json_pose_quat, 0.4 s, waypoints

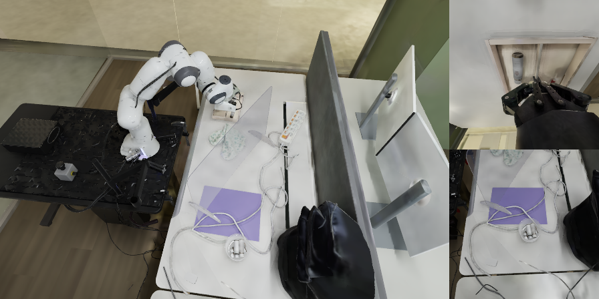R -416 431 26, -30 1 -95, -9 -100 1, 5. Camera 823 548 1266, -58 -6 -81, -11 99 0
{"arm": {"position": [-0.416, 0.431, 0.026], "rotation": [0.001, -0.988, 0.045, 0.151], "gripper": 0.005}}

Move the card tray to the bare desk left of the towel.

{"arm": {"position": [-0.426, 0.438, 0.028], "rotation": [0.007, -0.986, 0.039, 0.159], "gripper": 0.000}}
